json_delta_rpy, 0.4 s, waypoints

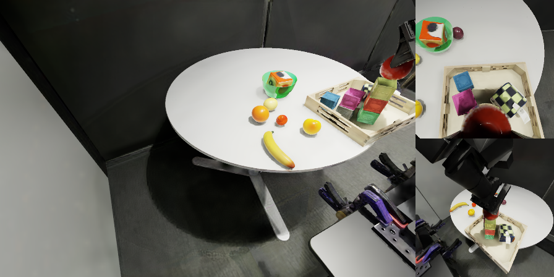R 354 -254 240, 66 -6 -75, -6 -100 2, 65. Camera 37 514 559, 67 -23 -71, -40 -91 -8

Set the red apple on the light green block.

{"arm": {"position": {"x": 0.8, "y": -2.4, "z": -17.9}, "rotation": {"roll": 1.5, "pitch": 2.1, "yaw": -1.7}, "grip": 0.33}}
